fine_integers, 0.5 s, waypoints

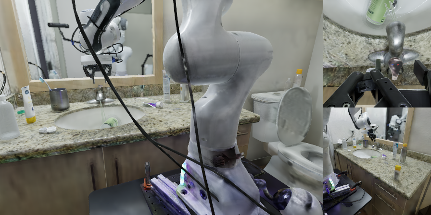R 694 208 145, 36 -7 -93, 15 99 -2, 55. Camera -332 271 306, 88 -36 -30, -38 -93 0
69360,20797,14483,1987,27579,-595,5486

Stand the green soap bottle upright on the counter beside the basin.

58629,22810,1040,6024,25581,-1676,8757
